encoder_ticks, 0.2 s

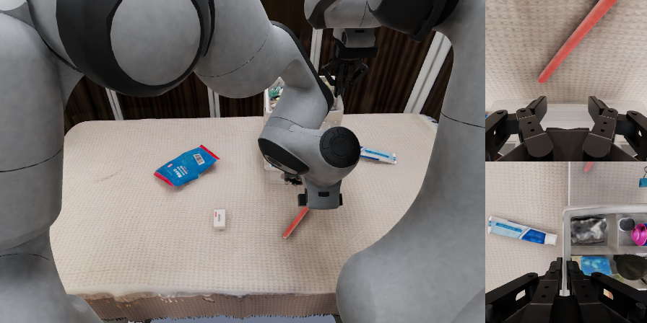R joints 0 20 -3 -101 1 121 132, 644 -269 232, -1 0 -100, -2 100 0, 5. L joints -51 23 4 -126 76 156 17, 432 -167 83, 57 1 -82, -2 100 0, 54. Camera -153 -36 675, 75 5 -66, 4 -100 -3
2053,2275,2019,900,2063,3420,3545,5,1471,2312,2097,615,2914,3818,2243,54

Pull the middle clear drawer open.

2053,2274,2019,899,2062,3421,3541,30,1472,2312,2099,617,2911,3820,2248,50
